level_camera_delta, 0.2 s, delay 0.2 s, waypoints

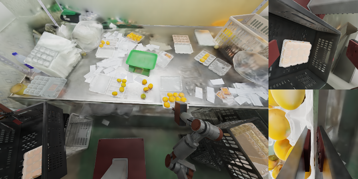R 320 705 188, 7 86 51, -2 51 -86, 6. L -767 597 48, 51 70 -50, 49 -72 -50, 84. Camera 764, 0 89 46, 100 0 0

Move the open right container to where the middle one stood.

R500500500499501500494 L500500500500500500499
